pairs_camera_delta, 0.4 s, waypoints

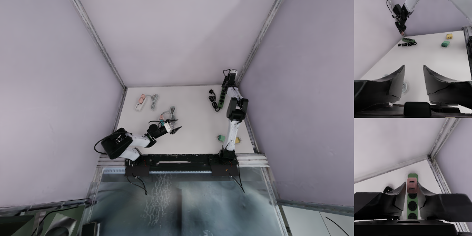R 453 -306 1127, 31 -49 82, 94 28 -19, 26. L 11 40 889, 89 -43 14, 45 87 -18, 48. Camera 958, -4 -50 -86

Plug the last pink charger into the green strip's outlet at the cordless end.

R: position x=+7 y=+7 z=+16 rotation rx=+0.1 ry=+0.4 rz=-0.2 grip=-15 | L: position x=+0 y=+0 z=+0 rotation rx=-0.1 ry=-0.1 rz=+0.0 grip=+1
